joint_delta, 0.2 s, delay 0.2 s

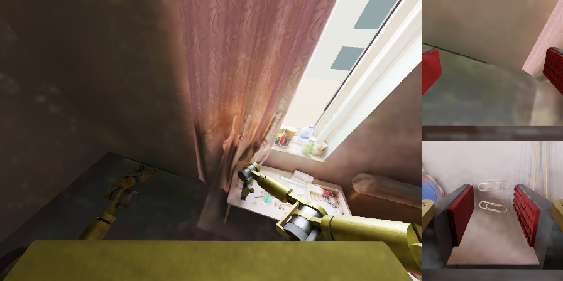R joints -66 105 -123 42 2 -70 -36, 469 -229 22, 0 1 -100, -95 32 0, 36. L joints -80 -91 106 -101 19 44 -22, 575 408 188, 76 -2 -65, 0 -100 2, 83. Torso joints 402. Base. Camera 58 0 973, 71 0 -70, 0 -100 1

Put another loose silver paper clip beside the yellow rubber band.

R474482500630497400497499
